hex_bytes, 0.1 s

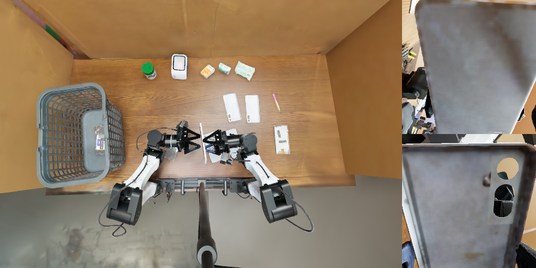R 16 769 65, -99 -3 -11, -1 -94 35, 81. L -20 779 81, 100 1 -3, 2 -93 37, 95. Camera 1019, 0 99 15, 100 0 0

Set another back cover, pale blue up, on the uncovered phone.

80080080080080080030B7FB7F6827800800800000
